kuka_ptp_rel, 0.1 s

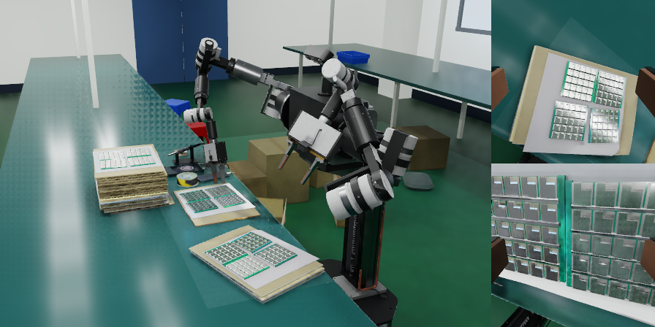R joints 22 67 -37 -105 117 43 55, 368 -241 73, -4 33 -94, 14 -93 -34, 74. L joints -19 46 -44 -114 86 -125 76, 364 481 371, 55 1 -83, 51 -79 33, 74. Camera 938 1681 882, -32 -88 -34, -94 34 0

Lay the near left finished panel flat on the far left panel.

R: PTP_REL {A1 0.04, A2 -0.03, A3 -0.06, A4 -0.04, A5 0.07, A6 -0.03, A7 -0.07}
